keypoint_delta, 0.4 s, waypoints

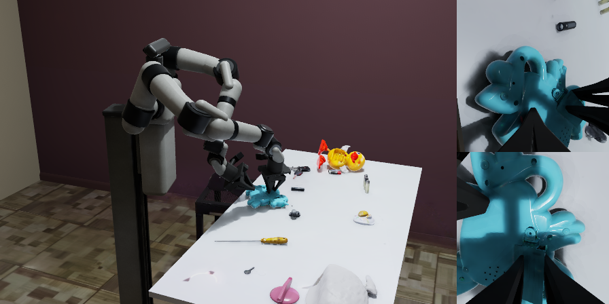R 153 764 1701, -9 98 18, 91 1 42, 18. L 88 769 1731, 79 61 12, 60 -69 -40, 0. Base. Camera 807, 0 34 94, 100 0 0

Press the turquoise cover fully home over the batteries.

R499488496506500505493500499 L497501500497506502496505502
